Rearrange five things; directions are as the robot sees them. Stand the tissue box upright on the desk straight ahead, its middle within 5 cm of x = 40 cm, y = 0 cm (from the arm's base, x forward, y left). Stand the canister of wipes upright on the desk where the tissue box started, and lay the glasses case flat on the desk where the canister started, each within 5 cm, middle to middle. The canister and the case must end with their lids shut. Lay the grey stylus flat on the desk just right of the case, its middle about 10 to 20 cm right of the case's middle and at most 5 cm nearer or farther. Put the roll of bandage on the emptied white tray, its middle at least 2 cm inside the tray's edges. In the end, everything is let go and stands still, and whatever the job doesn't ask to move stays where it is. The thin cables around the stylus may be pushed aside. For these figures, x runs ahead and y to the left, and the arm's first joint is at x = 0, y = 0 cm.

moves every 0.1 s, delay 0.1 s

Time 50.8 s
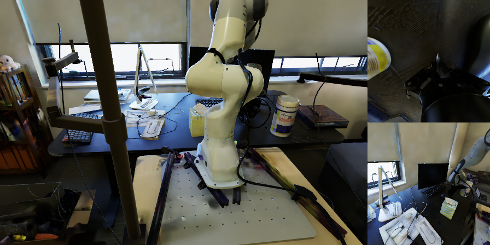C528 R593656531501600500409501542028e550501475

hold
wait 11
R499483500
R498468500
R486447499500498501500
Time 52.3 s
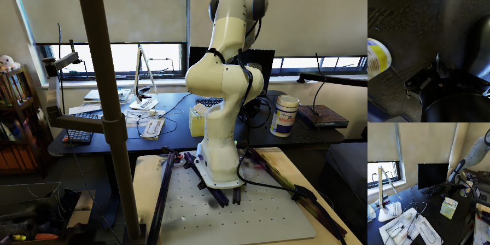C528 R593652531502600500409502542028e547497472

R473431499500497501500
R451431497500496501500
R435436495500496501500
R422449493500496502540
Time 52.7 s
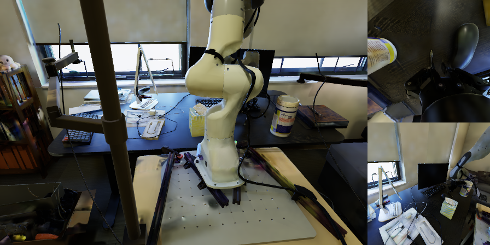C528 R584635533502600500408501539028e542488462

R417460492500496501540
R417470492500496501540
R418476493500496500538
R418480494500496500529
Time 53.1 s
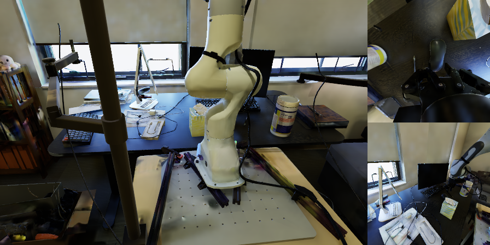C528 R557625532501600500406501535057e534480450

R417483496500496500520
R417486498500496500512
R417488499500496500500
R417490500500497500500
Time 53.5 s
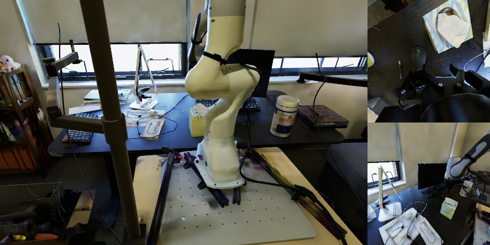C528 R531621531501600500405501531077e529478444

R417492500500497500500
R417494501500496500500
R417495503499496500500
R417496506499496500500
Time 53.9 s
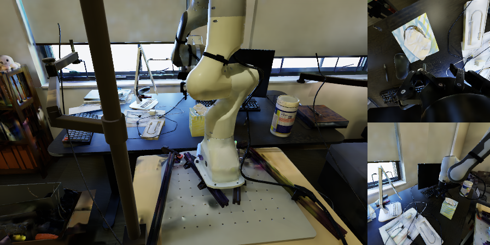C528 R501619528500600501404500527077e524477442

R416499509499496499500
R415503511499496499500
R413507512499496499500
R412510513499496499500
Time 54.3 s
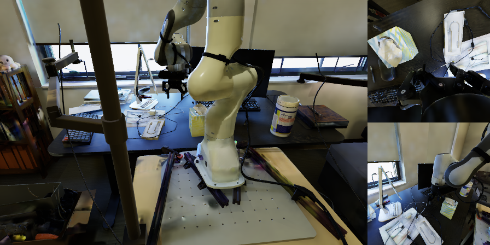C528 R479617528499600502403499523077e518479443

R411512513498496499500
R410513513498496499500
R409514513498496499500e463529539
R408515513498496498500e461533539
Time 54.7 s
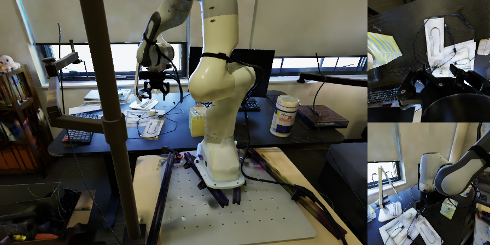C528 R450618528500600502402499518077e508484450

R407516513498497499500
R406518514498497499500
R405519513498497499500
R404520512498496499500
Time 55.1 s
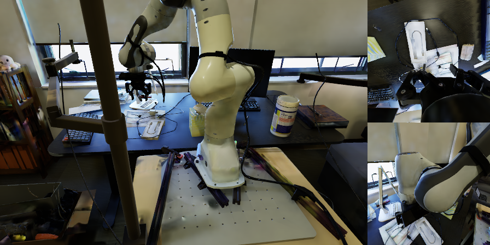C528 R428620528500600502401500514077e499491455

R403521512498496500500
R408521512498496500500
R412522512498497500500
R429521512
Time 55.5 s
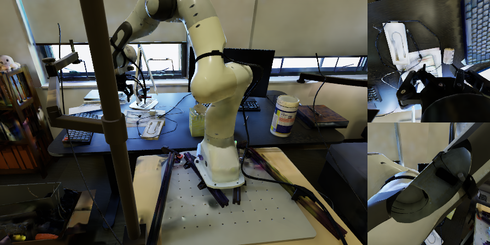C528 R400622528500600502400500509077e486503461

R444520511
R464517510
R479514510
R487511508
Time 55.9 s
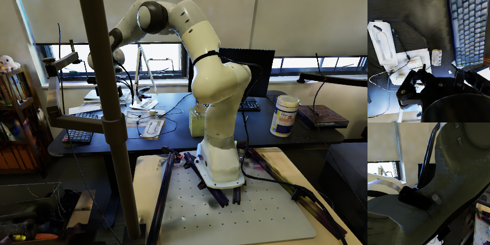C528 R391625530500600502400500509077e480510463

R491509506
R493508504
R494509503
R493508503
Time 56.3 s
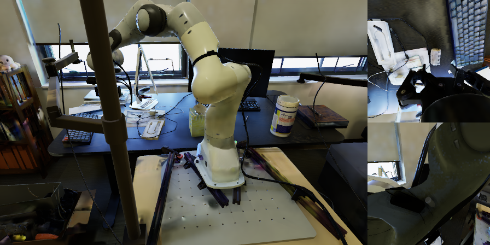C528 R390626531501600501400501509077e479513464

R494506502
R496502502
R498499501
R500497500
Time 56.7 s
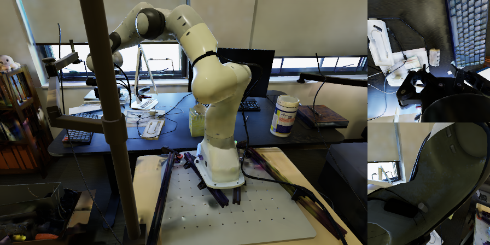C528 R389627531500600500400500509077e478515465

R501497499
R501498499
R502499498
R502499499
R502499499
R502499499
R502499499
R502499499
R502499499
R502499499
R502499499
R502499499
R502499499
R502499499
R502512498
R502525498
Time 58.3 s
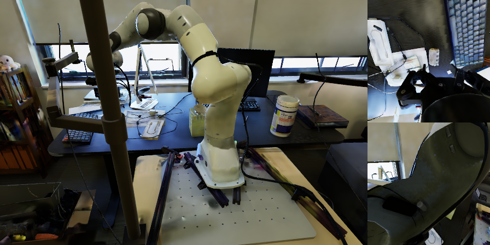C528 R389628531501600500400501509077e478516466

R500542499
R497555502
R494557505
R493554506
